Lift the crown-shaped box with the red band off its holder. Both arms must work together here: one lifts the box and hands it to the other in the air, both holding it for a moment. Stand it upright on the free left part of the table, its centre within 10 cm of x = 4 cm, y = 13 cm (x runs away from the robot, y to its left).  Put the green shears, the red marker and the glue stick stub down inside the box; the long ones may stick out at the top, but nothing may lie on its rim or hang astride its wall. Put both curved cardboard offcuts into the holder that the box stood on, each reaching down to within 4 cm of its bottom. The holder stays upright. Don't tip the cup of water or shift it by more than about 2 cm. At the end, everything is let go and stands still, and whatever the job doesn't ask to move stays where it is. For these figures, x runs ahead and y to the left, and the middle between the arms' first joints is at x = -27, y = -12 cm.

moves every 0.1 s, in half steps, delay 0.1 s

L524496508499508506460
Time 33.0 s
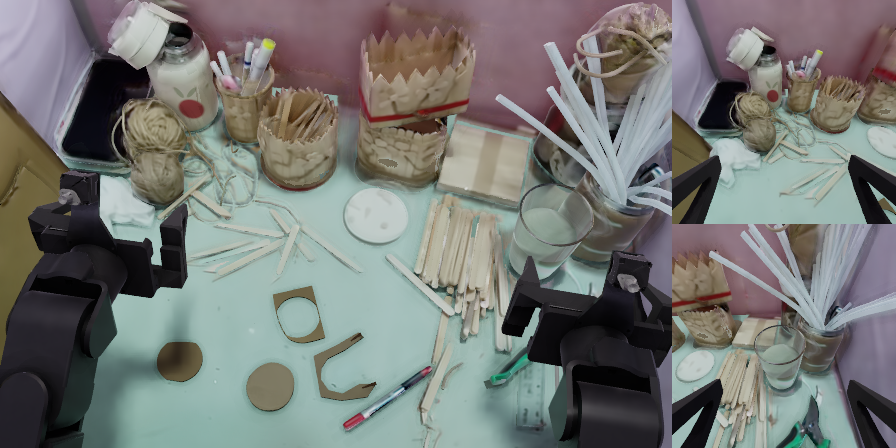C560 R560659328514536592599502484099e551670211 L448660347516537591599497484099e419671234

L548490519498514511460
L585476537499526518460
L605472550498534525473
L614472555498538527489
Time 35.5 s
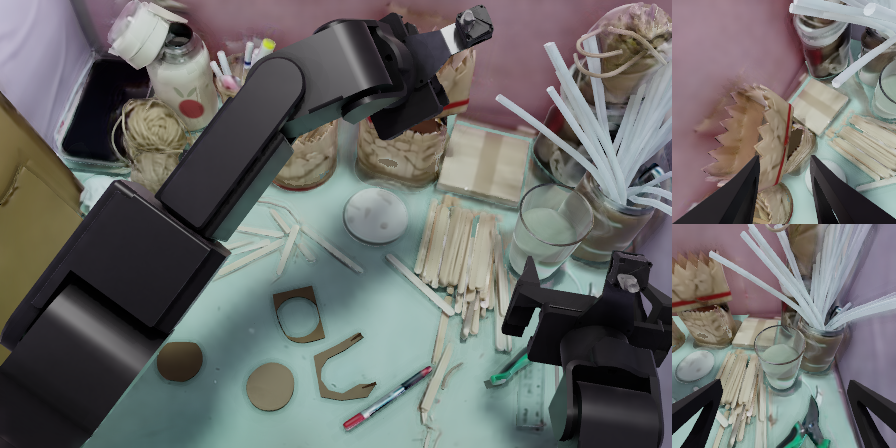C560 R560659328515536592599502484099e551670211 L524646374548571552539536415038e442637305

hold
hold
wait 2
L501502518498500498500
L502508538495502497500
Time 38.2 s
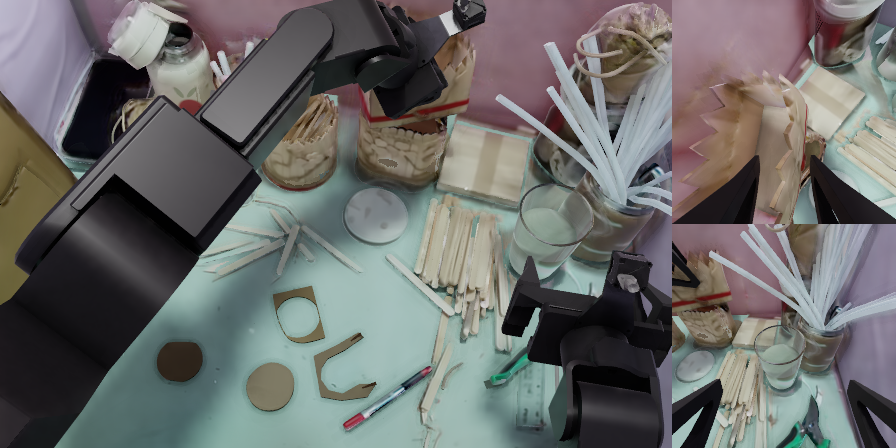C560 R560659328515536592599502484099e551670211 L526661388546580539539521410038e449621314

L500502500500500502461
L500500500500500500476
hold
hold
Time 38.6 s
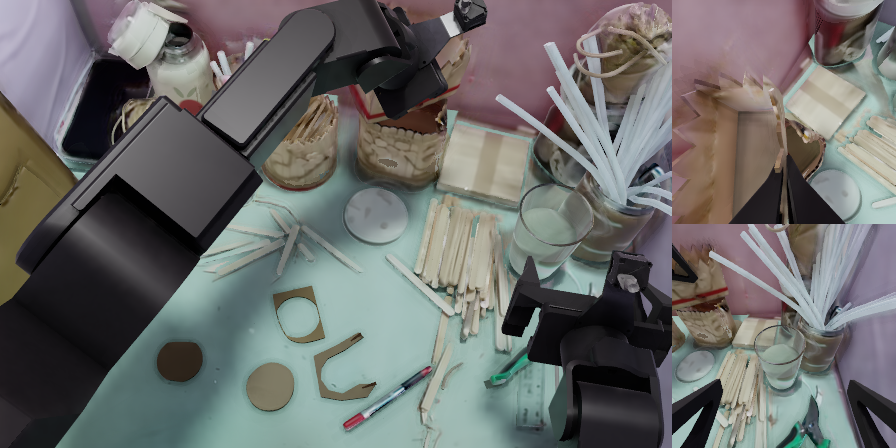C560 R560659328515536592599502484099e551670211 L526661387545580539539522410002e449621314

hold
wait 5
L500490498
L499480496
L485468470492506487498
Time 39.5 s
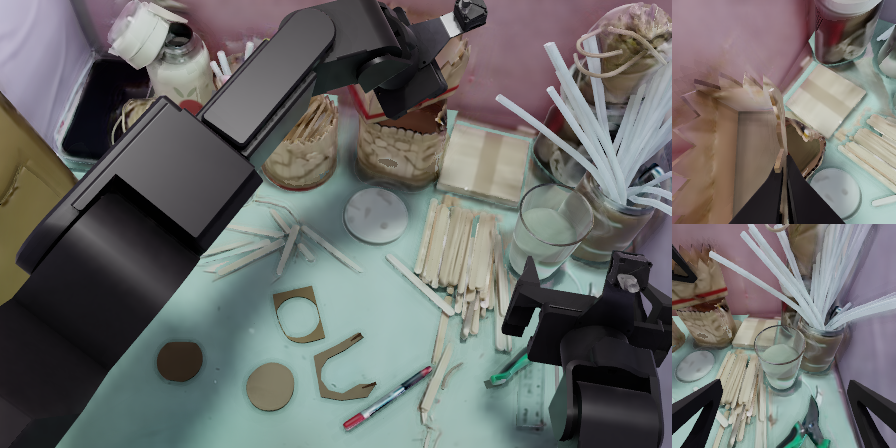C560 R560659328515536592599502484099e551670211 L526661387544581539539522410002e448622314

L477456447486510474498
L443474424482514460498
L422492405474516449498
L419502395479512455498
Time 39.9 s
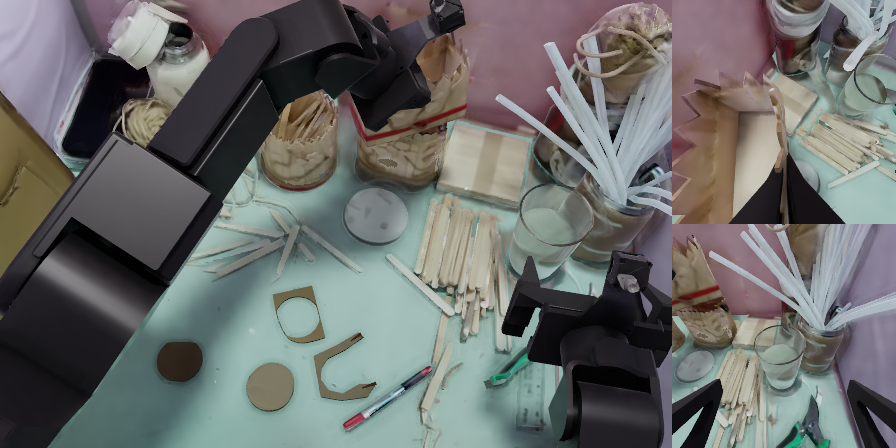C560 R560659328515536592599502484099e551670211 L522655373564574522531501405002e439632308

L428502390486510460498e416596406
L449490381498506464498
L449492381508500472498
R468504505495488493500 L452494374512498476498
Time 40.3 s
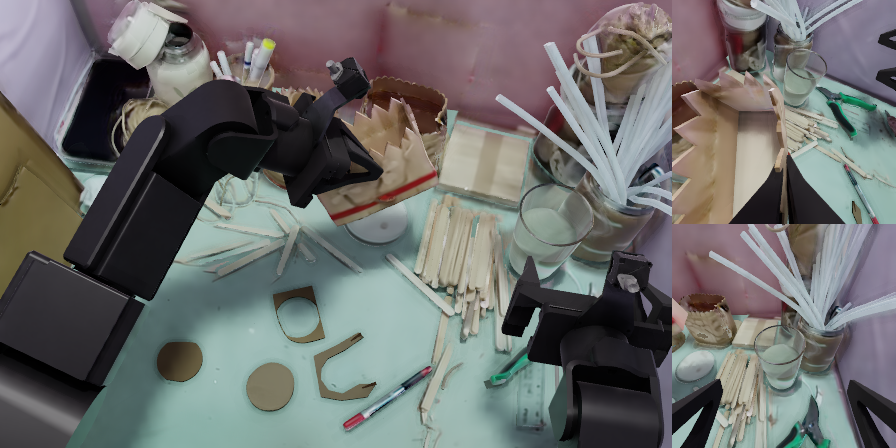C560 R560659328515536592599502484099e551670211 L510657351582557510523483404002e424652289

R435506510490476485500 L454496374515494479498
R393508517482462478500 L439504384515486490498
R374504524479454471500 L424516389512480498498
R365496531481446469500 L404530408510472511498
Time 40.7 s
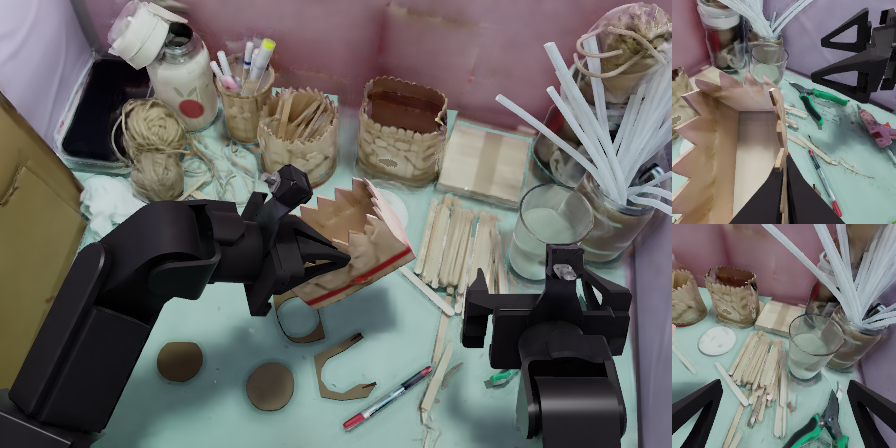C560 R545662329502546589600491502099e553670215 L501660327586547519528487405002e415665262

R365496531479442471500 L395538424507466519498
R380500535475440472500 L400536443507466521498
R386500536473438472500 L410534454505470521498
R403496542473440472500 L434520468503478516498e470488428
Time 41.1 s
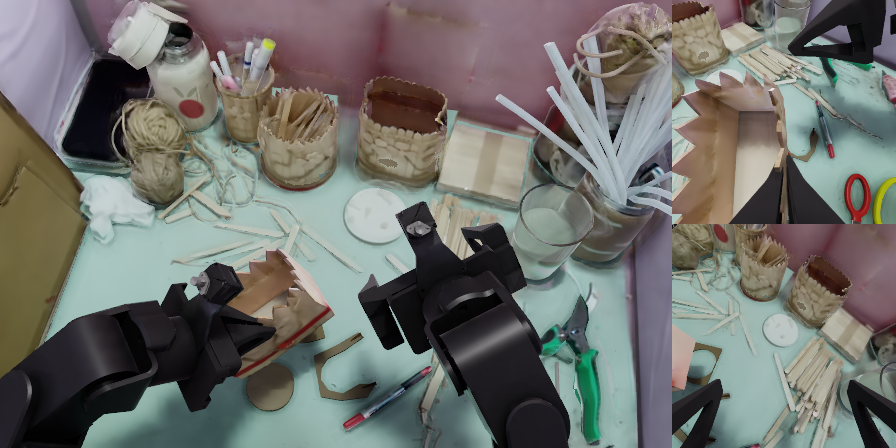C560 R518662333478563574586477546099e558667234 L482670314573557539550495414002e407668235

R409496541473440472500 L452512479502486512498
R421500539474442474500 L474500490505494507498
R422500535472440476500 L488494498
R431504523473438480500e515404633 L493496497
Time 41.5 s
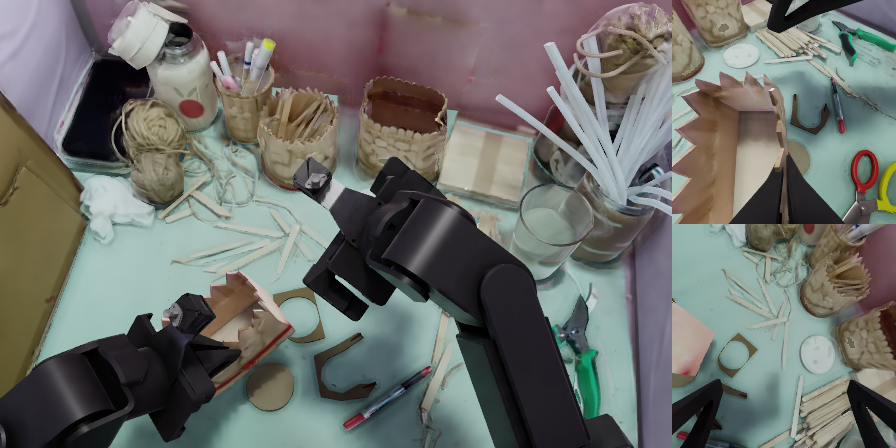C560 R500661339463580547552476582099e561656261 L475673310565561545558499418002e404666226

R436504516475436482500e518390627 L494498499
R468514501481434481500 L494498499
R493522495481438485500 L494498499
R507528479482438491500e515406567 L494498499
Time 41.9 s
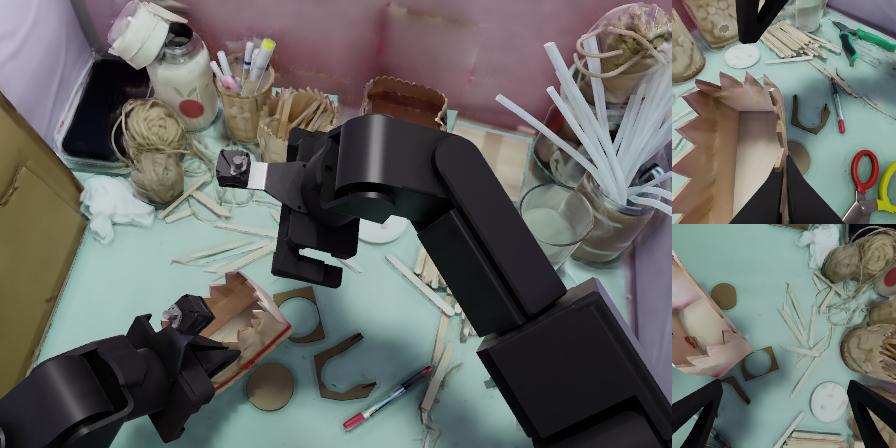C560 R486659338455588514503486599099e562637283 L475673310565561546558499419002e404666226

R511524470483436495500e510402563 L494500499
R530522473488442490500
R529524477489452494500
R513518478489464498500
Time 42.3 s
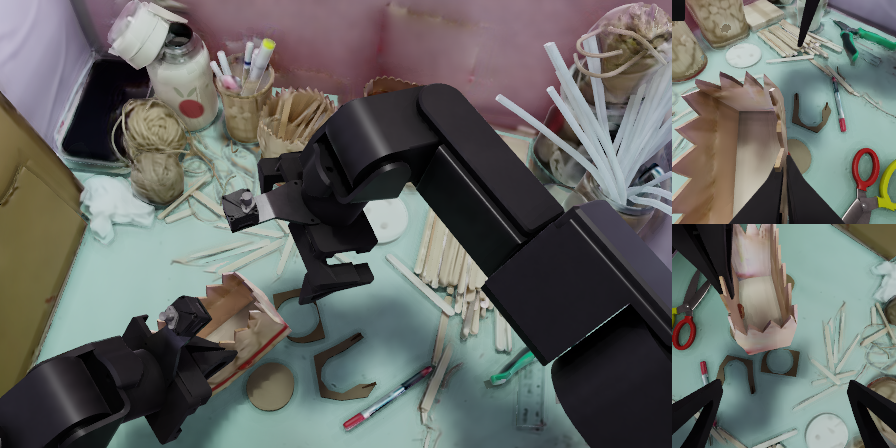C560 R488663331457589484457495590099e563622294 L474673310565561546558500419002e403666225

R500508488492476499500e486448528
R493496497496486501500e492456524
R506492509503496493500
R501496504
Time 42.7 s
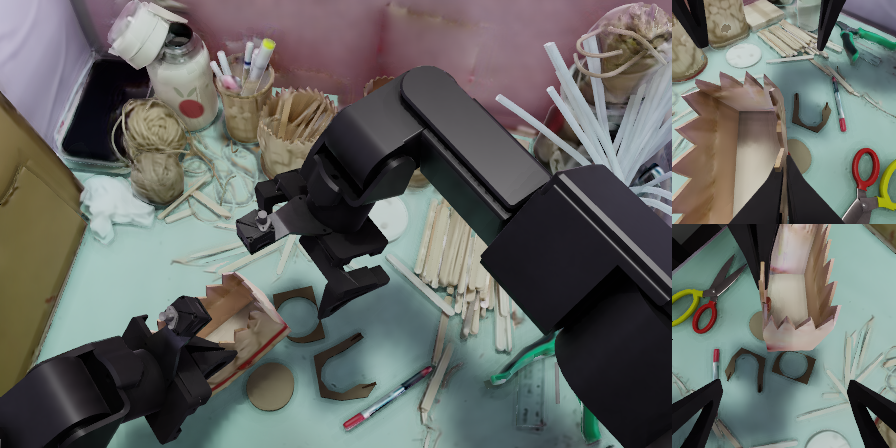C560 R489665328460588474444499583099e561615298 L474673310565561546558500419002e403666225

hold
hold
hold
R491510493
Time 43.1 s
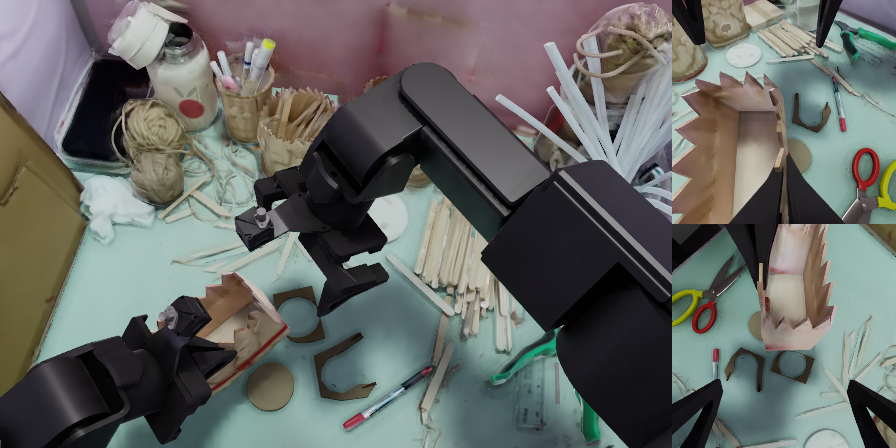C560 R489665328461588474444499583099e561615298 L474673310565561546558500419002e403666225

R482522491
R469532481
R455540471
R453538469e477524496
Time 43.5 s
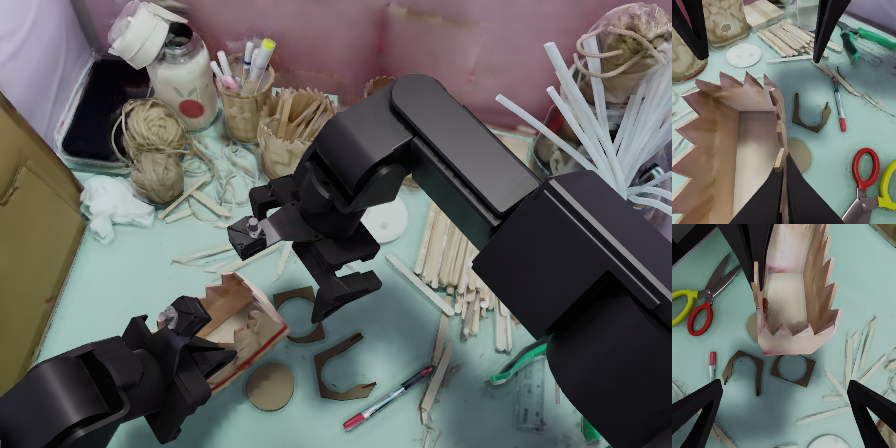C560 R487669327462589475445500583099e559617298 L474673310565561546558500419002e403666225

R453530471e482512499
R467526471502494498500
R465520473502494500500
R468518475
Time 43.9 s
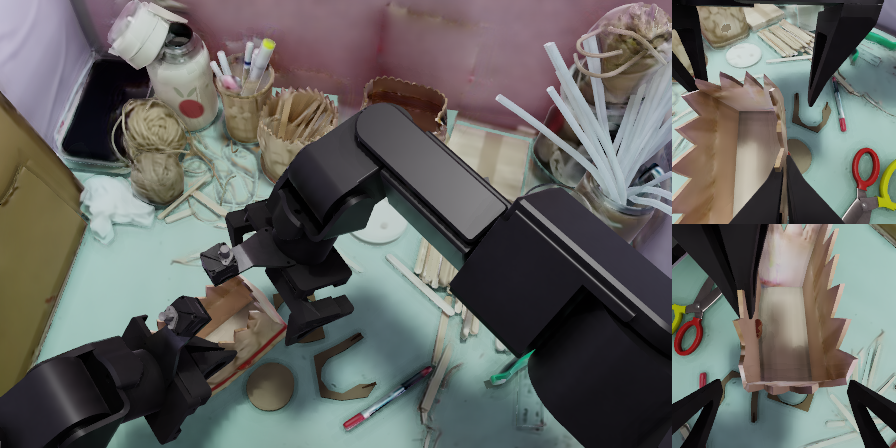C560 R480674324461589475445500584099e556620297 L474673310565561546558500419002e403666225

R476518475e493492505
R486510486e499484508
R503504495505494495500
R501492506
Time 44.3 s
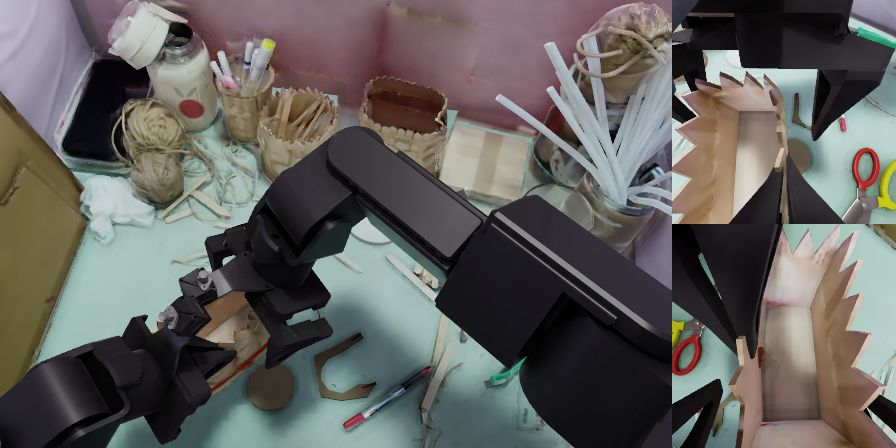C560 R476677319461588472444501583099e554620298 L474673310565561546558500419002e403666225

R501494504
R498494502
R498494502
R499496504
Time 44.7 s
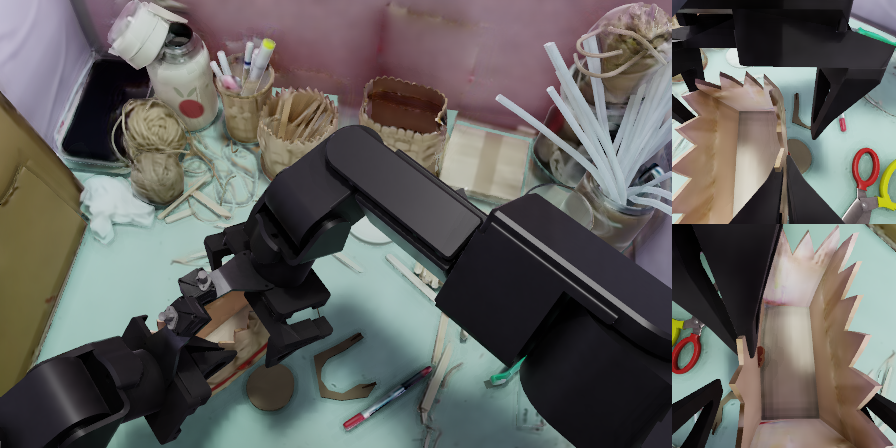C560 R476677319461588473444500583099e554620298 L474673310565561546558500419002e403666225

R500496502
R498496502
hold
R500498500500500500495
R500498500500500500495
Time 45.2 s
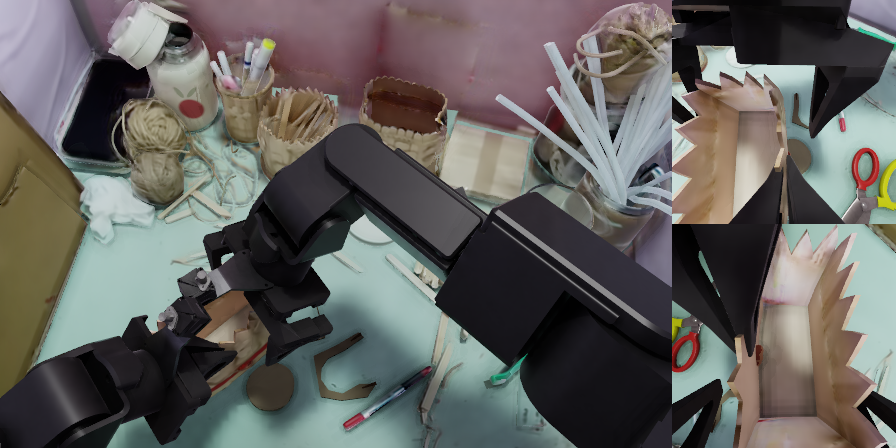C560 R476677320461588474443500582098e554620298 L474672310565561546558500419002e403666225

R500500500500500500492
R500500500500502500492
R500500500500502500492
R502500498498500500492
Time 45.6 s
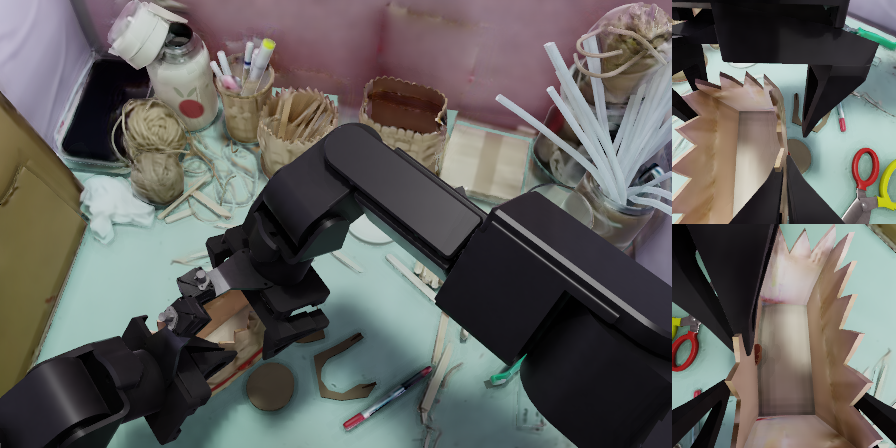C560 R476676320461589474443499582086e554620298 L474672310565561546558500419002e403666225

R504502499498500500492
R504504501500500498492
R504504501500500498492
R502502502500500500492
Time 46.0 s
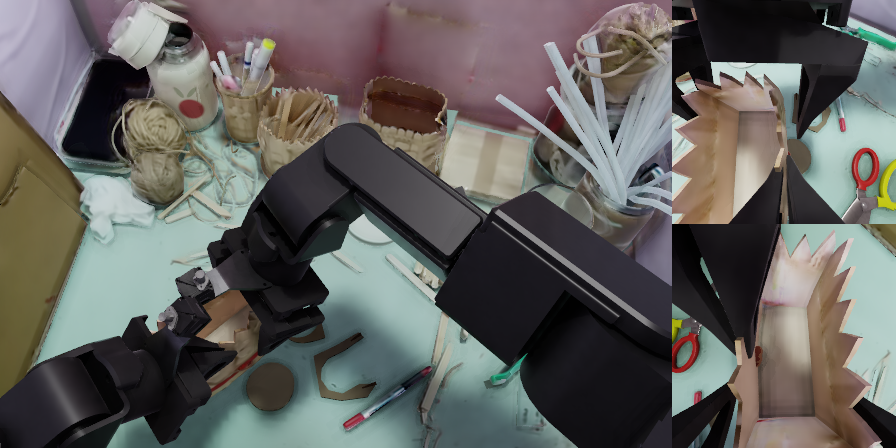C560 R475676320461588474443499582074e554620298 L474672310565561546558500419002e403666225

R502502502500502500492
R502502502500500500492
R502502500500500500492
R502502502500502498492
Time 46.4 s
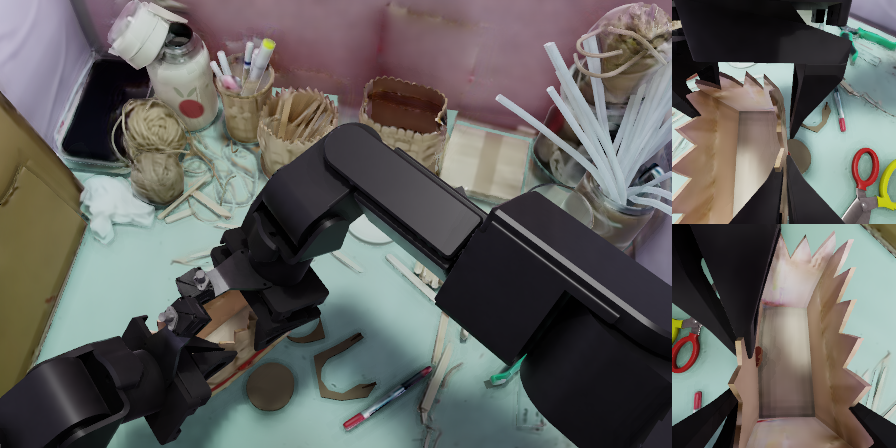C560 R475676320461588474443499582061e554620298 L474672310565561546558500419002e403666225

R502502500500500500492
R502500500500500500492
R502502500500500500495
R502502500500500498495
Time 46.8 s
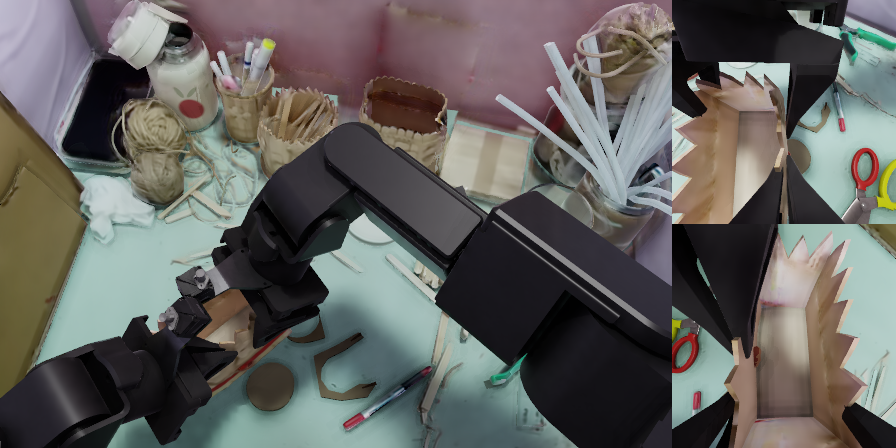C560 R475676320461588474443499582058e554620298 L474672310565560546558500419002e403666225

R502502498498500500506
hold
hold
hold
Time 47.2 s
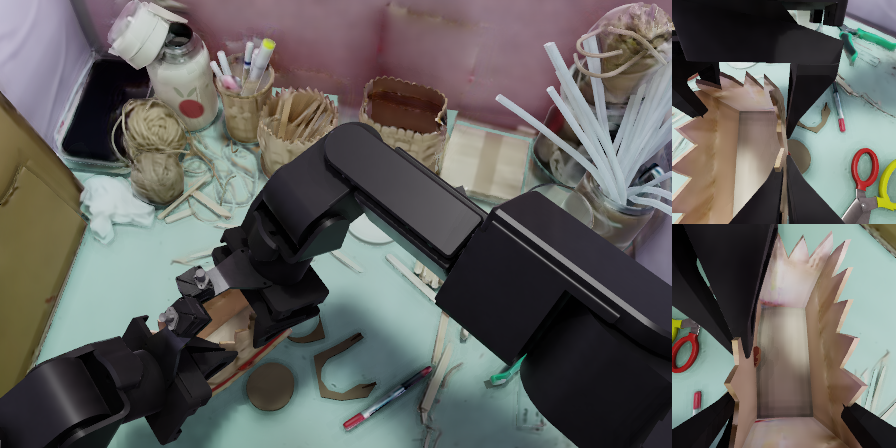C560 R475676320461588474444499583058e554620298 L474672310565560546558500419002e403666225

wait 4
L500500500500500500522
L500498500500500500522
L500500500500500500517
hold
hold
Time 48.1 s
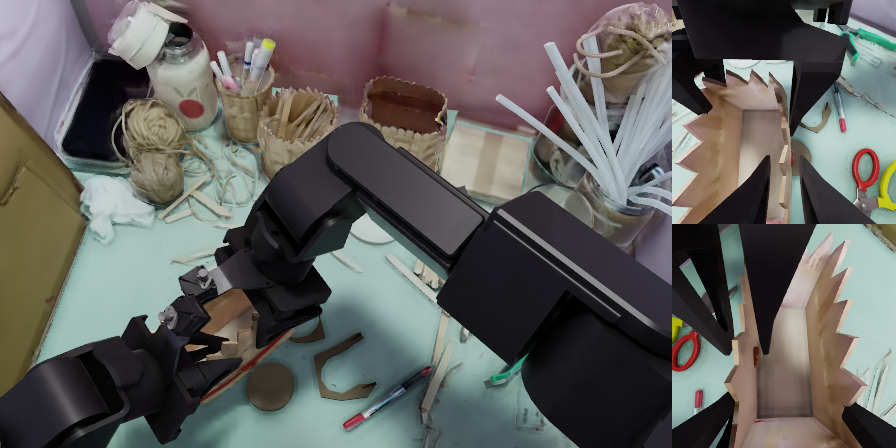C560 R476676320461588474443500582058e554620298 L474672310565560547558500419022e403666225

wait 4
L500484498501502496500
L497468496505502493500
L493446493508500487500
Re502474512 L490430489512500484500
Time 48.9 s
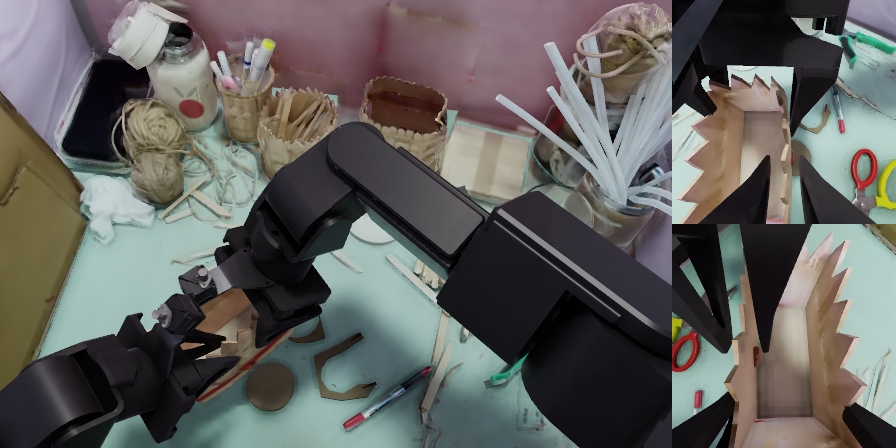C560 R476676320461588474444500583058e555619298 L473669310566558547558500419022e402666225

Re502468514 L486426486516500485500
R511502504505496493500 L482426487518500487500
R501494504 L448424502534490499500
R494496499 L418422517553482512500
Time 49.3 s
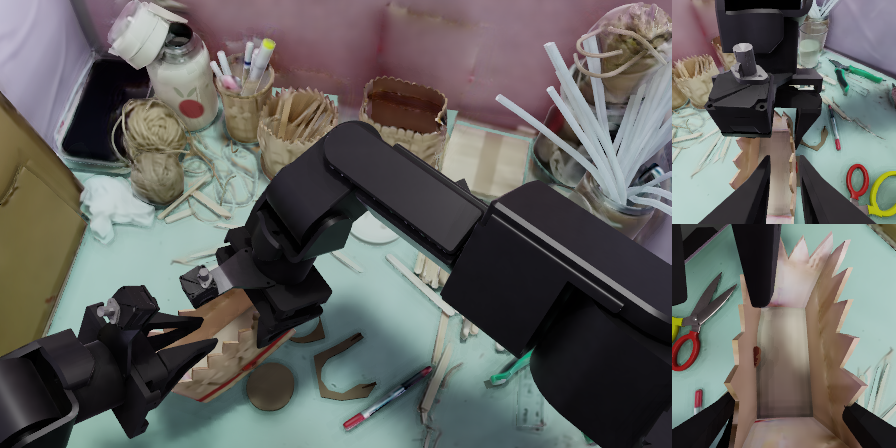C560 R476677320461588474444500583058e555616299 L469655311570545556561505421022e400664222

R494498499e502472512 L411450551541462516500
R496496501e502466514 L428470580524448508500
R509498503 L458490606505444493500
R504502499 L477504621494444485500
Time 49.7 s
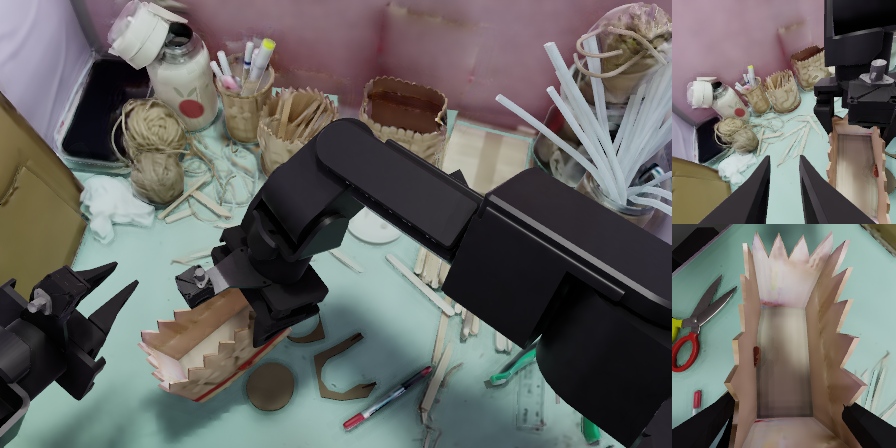C560 R476676320461588474443499582058e554614301 L451647323544535583579530446022e402664220

R485514482495504507500 L464494615486458478500
R467522469492504511500 L457474596485476468500
R449536445485502519500e488536488 L430450572493490471500
R432544430481504523500e481552481 L429442550498502472500
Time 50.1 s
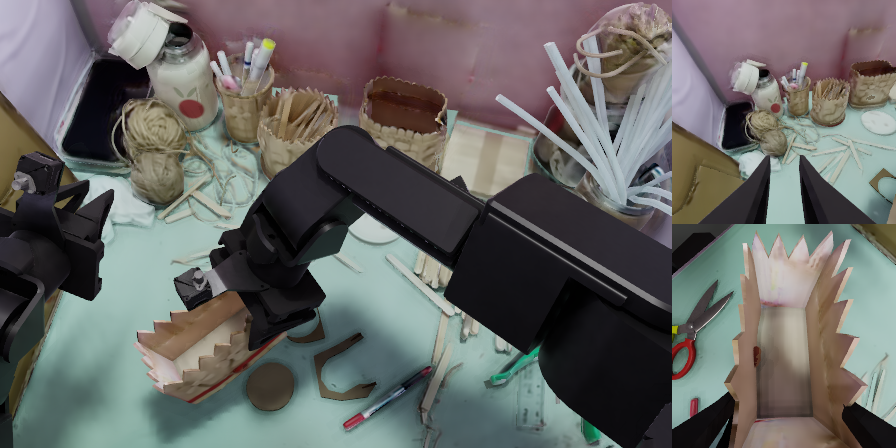C560 R473677319456586473446498584058e555616299 L442643343527537589594511467022e416670236

R432546426483504521500 L436460530498502488500
R420544419480502525500 L459474523498502490500
R426542431483500523500 L490488512497502492500
R438536453489502520500 L495498507
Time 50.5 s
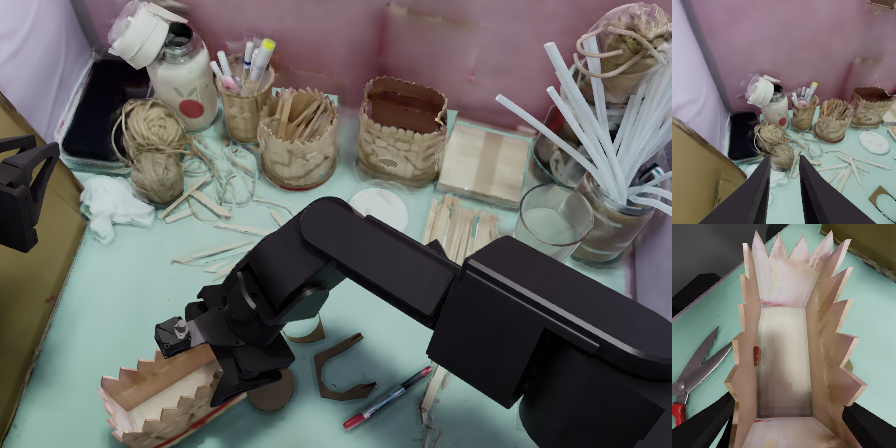C560 R462687306444575466448500586058e552626295 L432635348532535588594501466022e409668245

R464530479494504511500 L505498503
R485528492495504505500 L505500503
R488518500 L505500503
R485512496 L505500503
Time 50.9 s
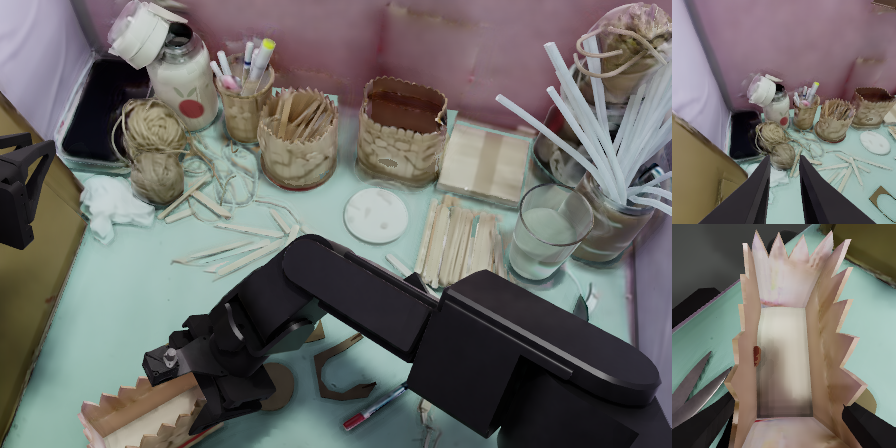C560 R458693302439571464449500586058e549632292 L431635348532535588594500466022e409667245

R483506493 L505500503
R487506492 L502500502
R487504492
R487504492
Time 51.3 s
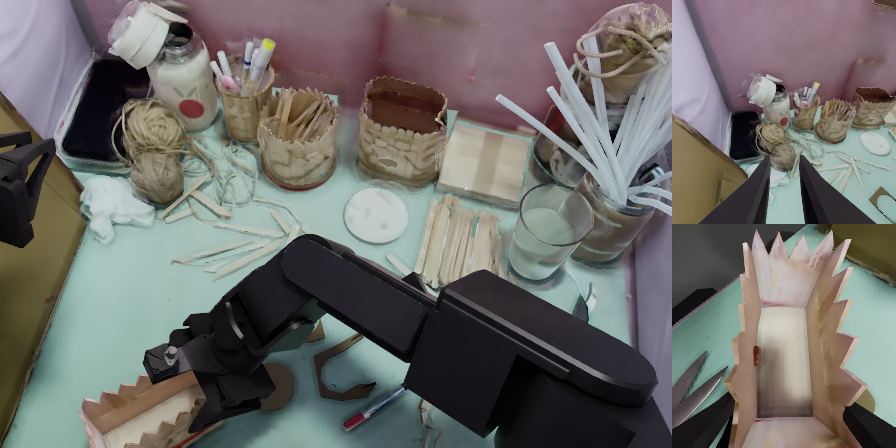C560 R458693303439570464449500586058e549632292 L431635349532535588594500466022e409667245

R487504492
R487504492
R491504493
R495504495
R499504496
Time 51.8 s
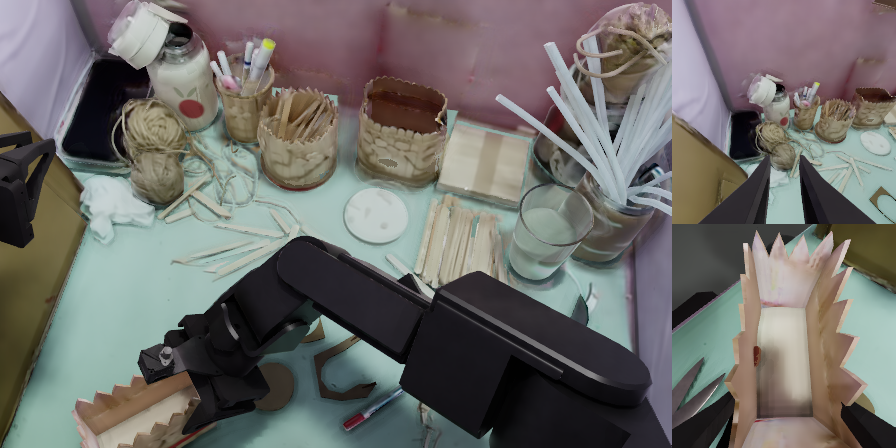C560 R456693302437569464450500587058e548632292 L431635349532535588594500466022e409667245

R500504498
hold
R502504498
R502504498
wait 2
R502502498500500498533
R502502500500500498533
R498496500500500502522
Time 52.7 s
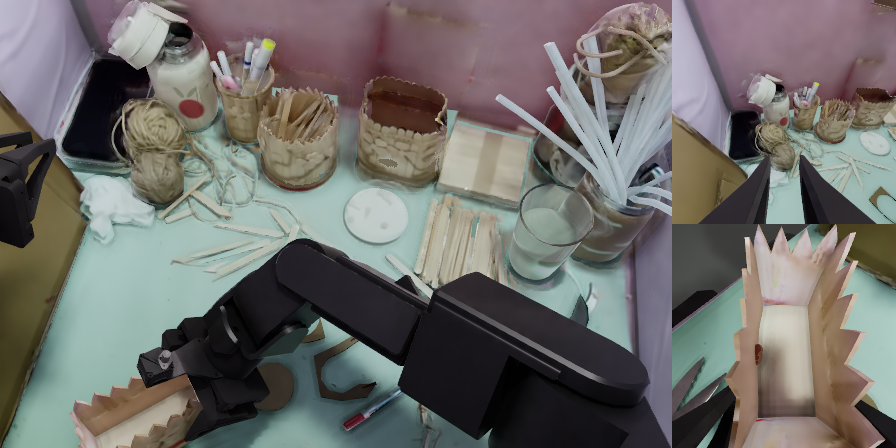C560 R456694302438570464450500586077e548632292 L431635349532535588594500466022e409667245

R497492505
R498494502
R499494504
R499494504
R501496504
R500496502
R505482505
R509466509
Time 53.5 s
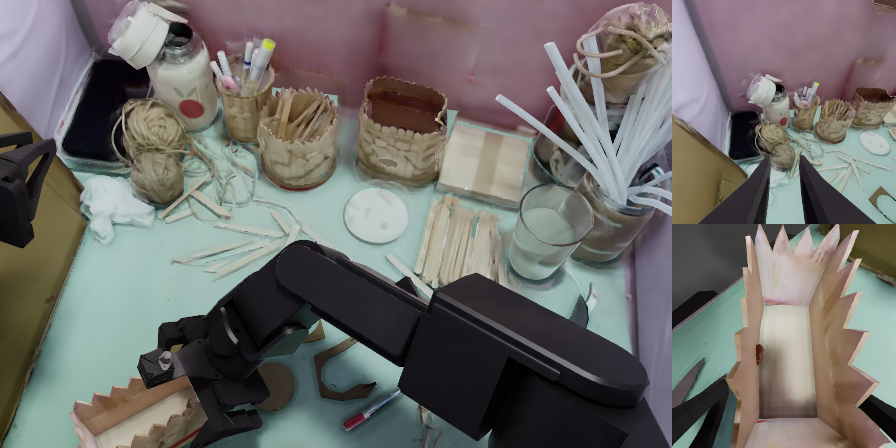C560 R456694301439570464449500586090e548632292 L432635349532535588594500466022e409667245

R512440514
R521426527
R534424537
R540426534
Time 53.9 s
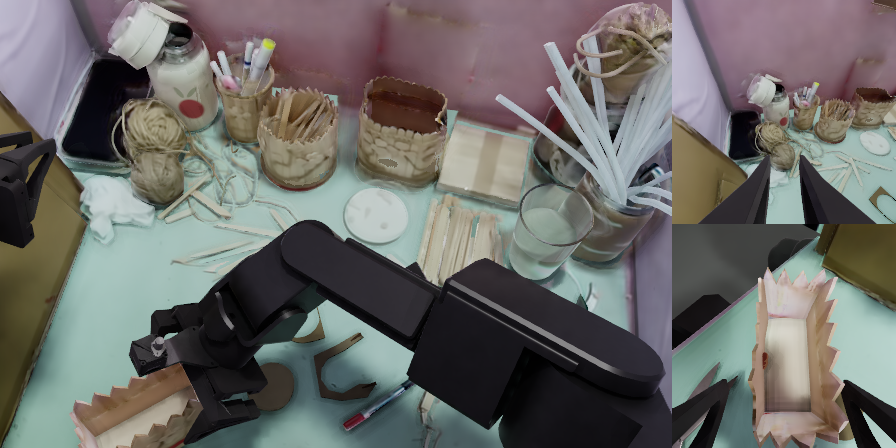C560 R457684302439570463449501586090e550629293 L432635349532535588594500466022e409667245

R572468545500498502500
R601508561501494504500
R621542576496502501500
R624546580494504501500
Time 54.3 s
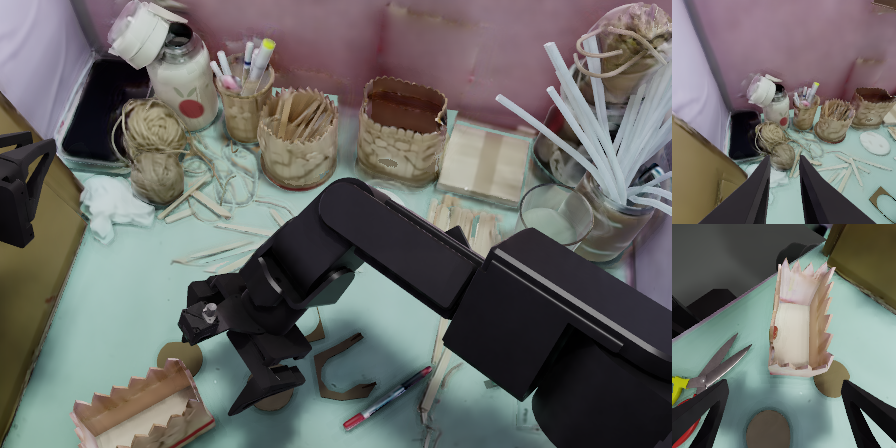C560 R470681308439568458442498582090e557623295 L432635349532535588594500466022e409667245

R621540574496500501500e519428529
R625542571499496496500e502416538
R627552563500496490500
R618552554496502490500
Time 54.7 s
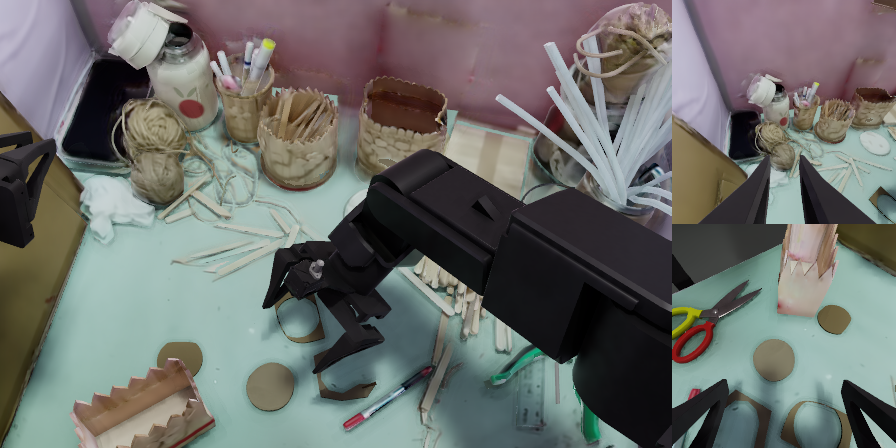C560 R490687320437562454439497579090e559614299 L432635349532535588594500466022e409667245

R587540541499502492500
R563524537501502492500
R526504522
R506500515
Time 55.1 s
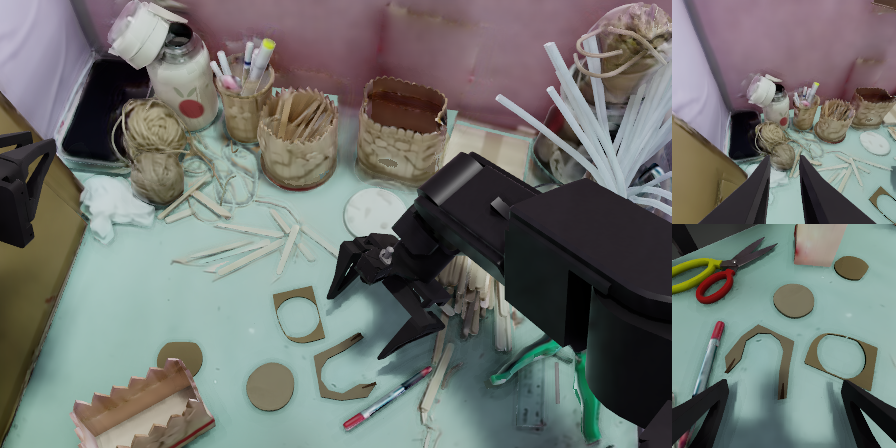C560 R505695326439563452438500579090e556612301 L432635349532535588594500466022e409667245

R502496510
R504496510
R506496509
R506496509
R503496508
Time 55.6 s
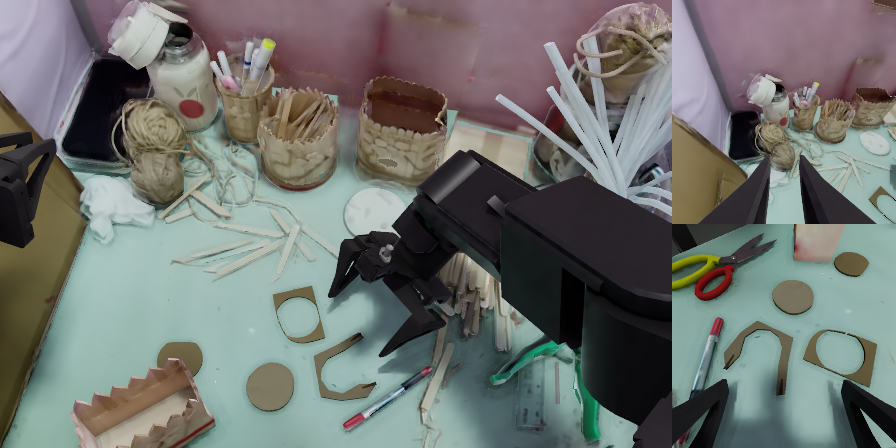C560 R505695327439564452438501579090e555611301 L432635349532535588594500466022e409667245

R501498504
hold
hold
R498500498500500500495
R497502496500500500495
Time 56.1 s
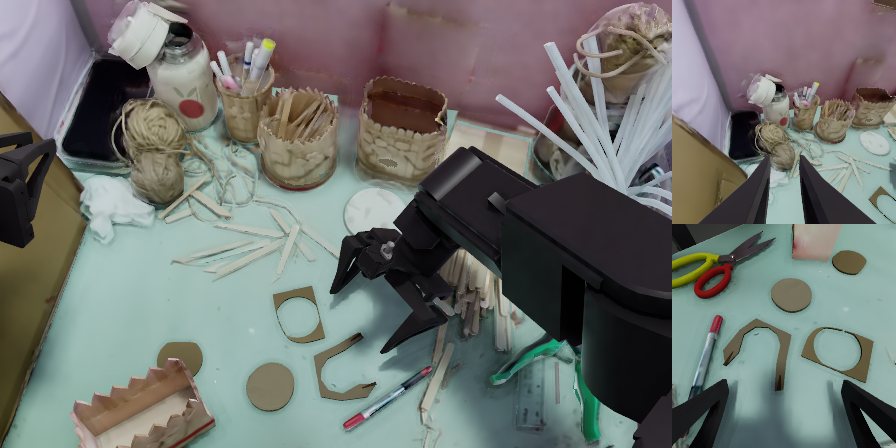C560 R506694327440564453438500579089e555611301 L432635349532535588594500466022e409667245

R494504491500500502492
R490504485500502502492
R487510480498502502492
R484514478497500507492
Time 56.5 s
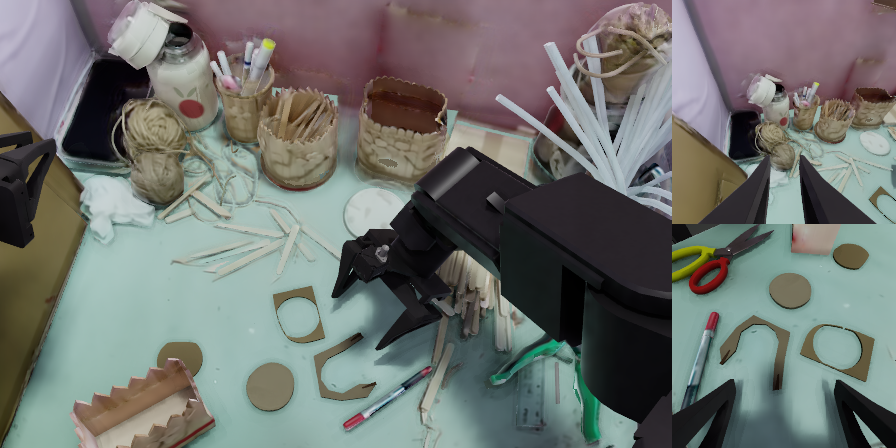C560 R505695328441566454438500579077e555611301 L432635349532535588594500466022e409667245

R495528481497502505492
R497536482496502503492
R502534488496504501492
R501532492498502500492
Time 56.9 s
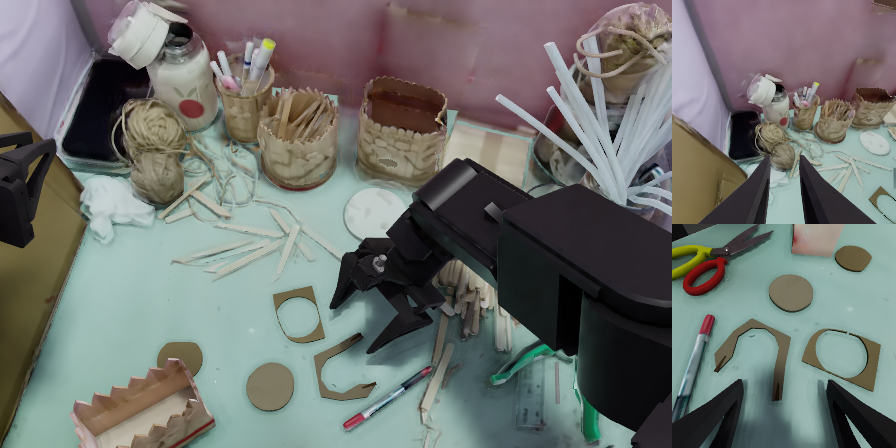C560 R504698326439565454439498579064e555613301 L432635349532535588594500466022e409667245

R498526488496500501492
R499526484496500499492
R502520486498500498492
R502516486498500498492
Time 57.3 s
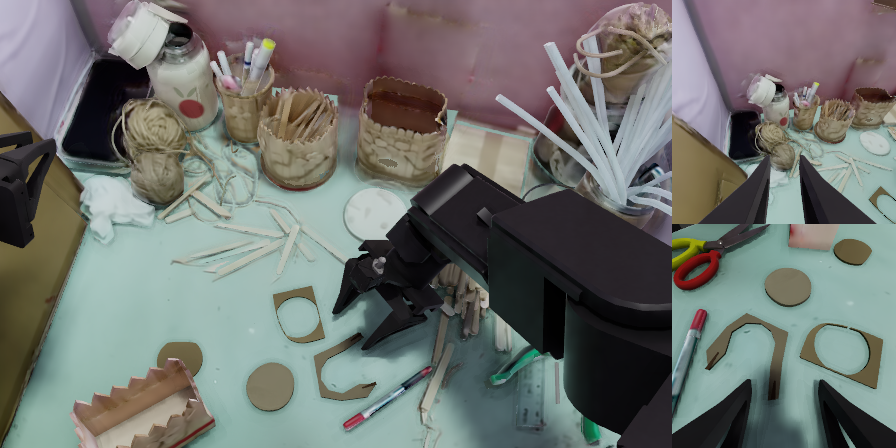C560 R503700327439565455439498579051e553615301 L432635349532535588594500466022e409667245

R502514486496500499492
R500512486496500501492
R502514486498500500492
R502514486498500498492
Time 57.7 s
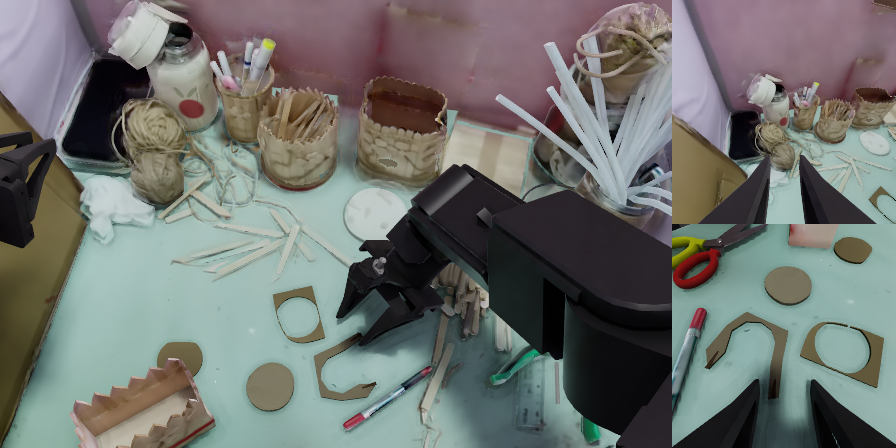C560 R504700327439565455439498580038e553615300 L432635349532535588594500466022e409667245

R500510488496500501492
R501504494498500500493
R501504496
hold
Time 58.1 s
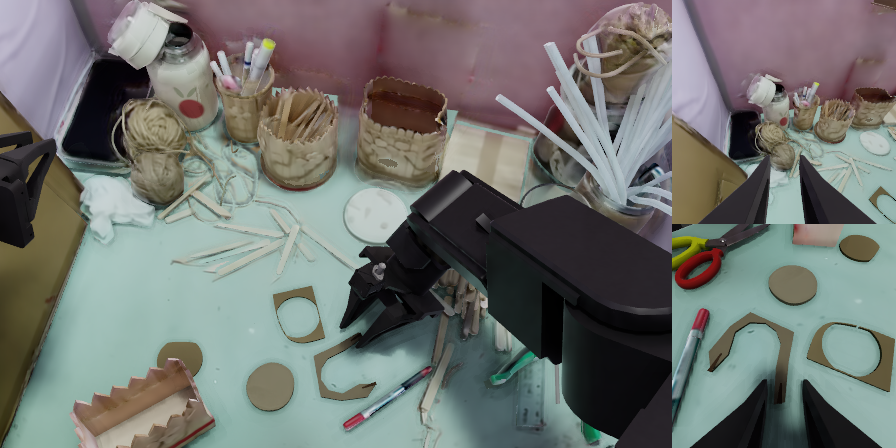C560 R504701325439564454439500580028e553616300 L432635349532535588594500466022e409667245

hold
R500502498500500500473
R500500498500500500473
R502502498500500500487
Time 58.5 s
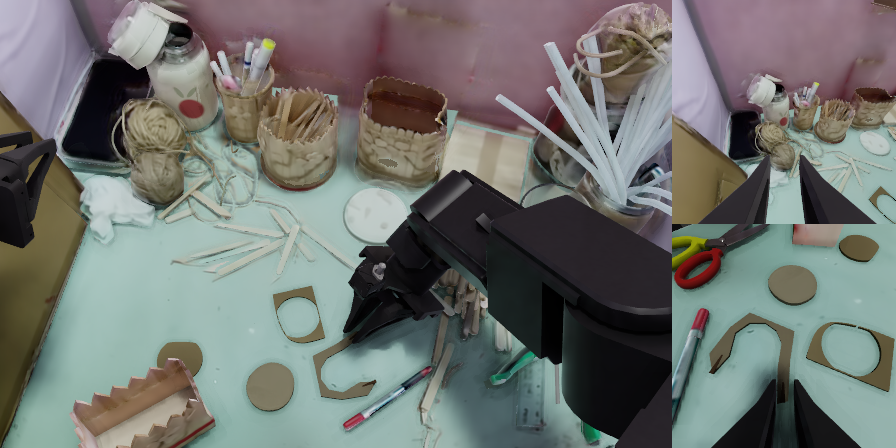C560 R504701326439564454439499580011e553616300 L432635349532535588594500466022e409667245

R500500498500500500494
R499500496500500500494
R498500498500500502494
R495500497
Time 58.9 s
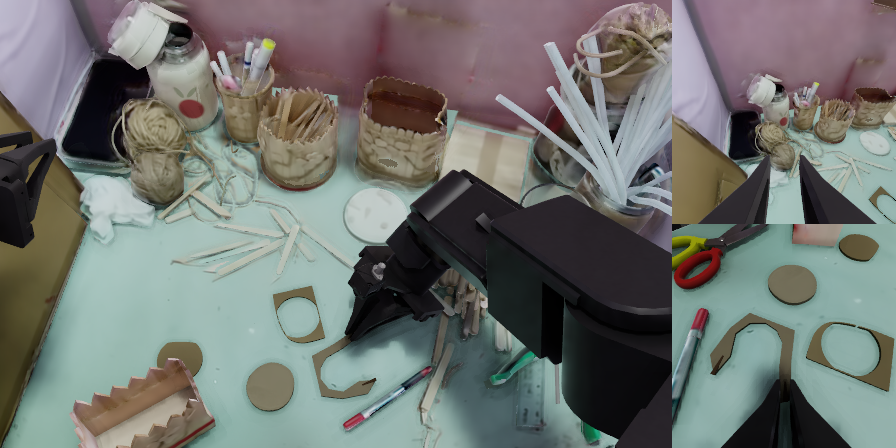C560 R504701326439565454440500580007e553616300 L432635349532535588594500466022e409667245

R495500497
R497500496
R497500496
R497500496
R497500496
hold
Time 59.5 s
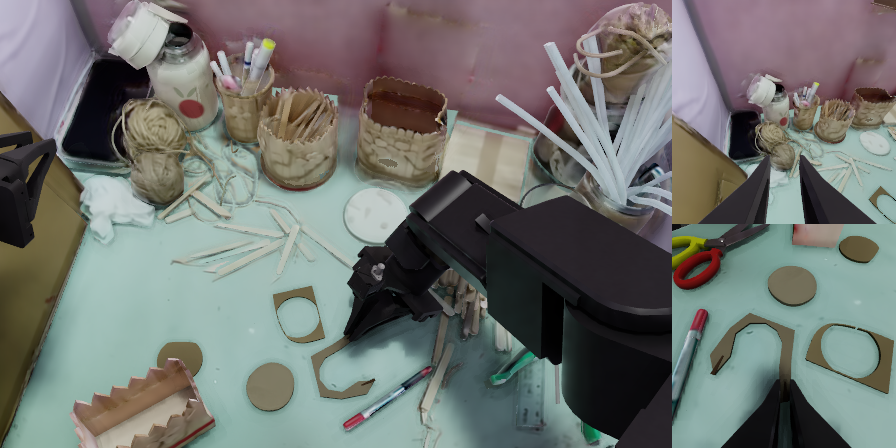C560 R503701325439564454439499579007e553616300 L432635349532535588594500466022e409667245

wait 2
R500486498
R500470498
R503432518505502493494
R505398546514506486494
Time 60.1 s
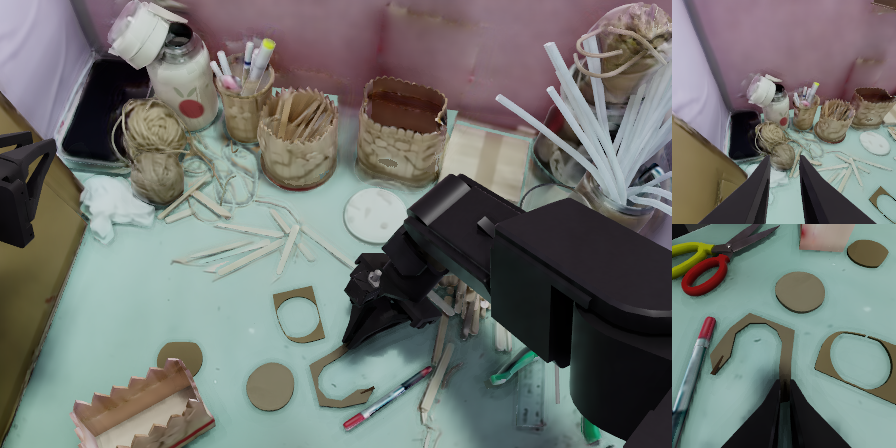C560 R503701322441565452439502579007e555614300 L432635349532535588594500466022e409667245

R505362584525506480494
R504350599530506475494
R499356597534508470494
R497362594534510472494
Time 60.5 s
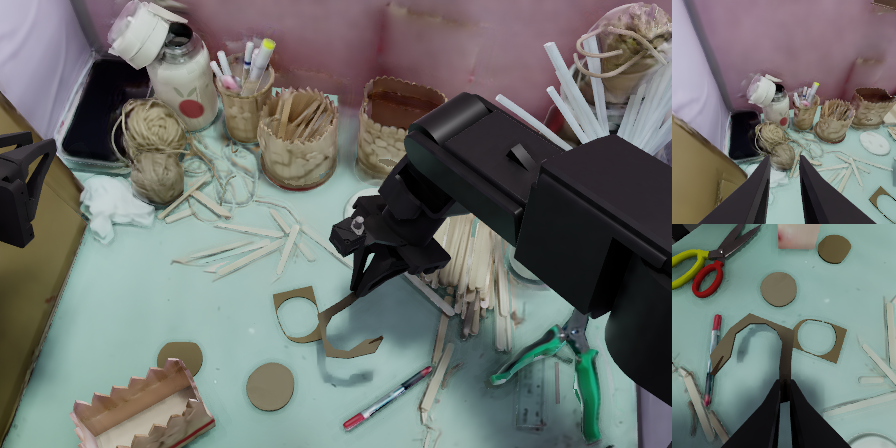C560 R506681334455582465443504582007e561603302 L432635349532535588594500466022e409667245

R489368599535512478494
R484370606539512480494e475418520
R478386619548514484494e475416520
R507406637561516476494
